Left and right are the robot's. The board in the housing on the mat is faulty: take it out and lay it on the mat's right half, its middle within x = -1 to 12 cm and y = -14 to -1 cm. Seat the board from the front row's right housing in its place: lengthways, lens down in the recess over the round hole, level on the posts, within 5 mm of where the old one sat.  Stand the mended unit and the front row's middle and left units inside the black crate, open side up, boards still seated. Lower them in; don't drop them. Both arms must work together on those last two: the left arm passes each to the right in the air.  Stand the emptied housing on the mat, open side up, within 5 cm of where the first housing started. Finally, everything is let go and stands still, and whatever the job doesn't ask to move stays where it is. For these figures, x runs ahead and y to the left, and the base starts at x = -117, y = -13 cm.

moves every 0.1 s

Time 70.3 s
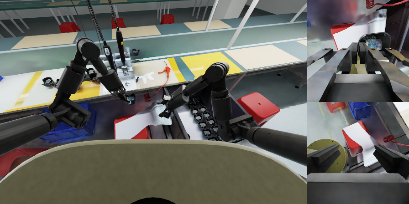C554 R507636334450586511520499598075e579614291 L447636357521598500597479510005e399594310 E500554

R473492498500503500500e487491505 L552502467500517500500
R484495499e496492507 L551502467500516500500
R493498500 L543502473500514500500e516497501
L535502478500512500500e509493503
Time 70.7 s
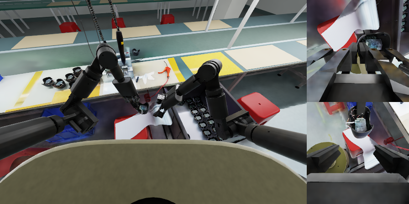C554 R499634334451586512523499597075e575611293 L470638342520598494596479484005e411594309 E500554

L523501485500507500500
L514501491500504500500
Re507498504 L507501496
Re507498504 Le494496503
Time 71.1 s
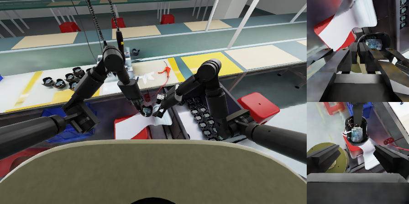C554 R499634334451586512523499597075e576610293 L475638338520598493595479478005e413593310 E500554

Le493496504
hold
hold
hold
R497504500
